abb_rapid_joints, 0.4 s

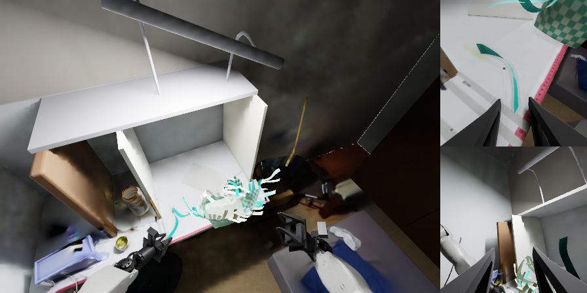R joints 11 -25 17 81 -66 33 82, 399 -139 314, 28 74 62, 96 -27 -11, 49. L joints 0 44 -45 -67 45 -17 17, 449 298 18, 70 -52 -49, -54 -83 13, 37. Torso joints -60. Base. Camera 155 61 958, 67 -1 -74, -2 -100 0
T_ROB_R: MoveAbsJ [11.3,-24.7,17.2,81.2,-66.1,33.1,82.1], vmax, fine, tool0;
T_ROB_R: g_MoveTo 49.0;
T_ROB_L: MoveAbsJ [-0.3,44.2,-45.1,-66.6,44.9,-17.3,17.3], vmax, fine, tool0;
T_ROB_L: g_MoveTo 36.5;
Set_torso [-60.3];
Set_base [0.0,0.0,0.0];

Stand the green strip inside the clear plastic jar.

T_ROB_R: g_MoveTo 49.3;
T_ROB_L: MoveAbsJ [0.3,43.3,-45.3,-64.7,44.9,-18.9,19.1], vmax, fine, tool0;
T_ROB_L: g_MoveTo 38.1;
